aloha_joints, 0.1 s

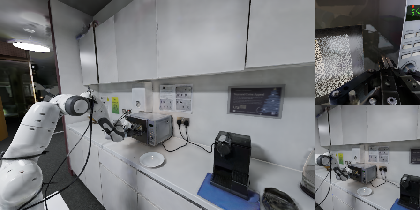R joints 3 24 9 -113 -134 130 -31, 771 47 139, 92 -37 -13, -38 -93 -3, 0. Camera -7 -703 540, 80 59 -13, 59 -81 -2
[0.055, 0.413, 0.153, -1.965, -2.333, 2.273, -0.545, 0.00]

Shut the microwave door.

[0.048, 0.463, 0.146, -1.883, -2.351, 2.319, -0.586, 0.00]
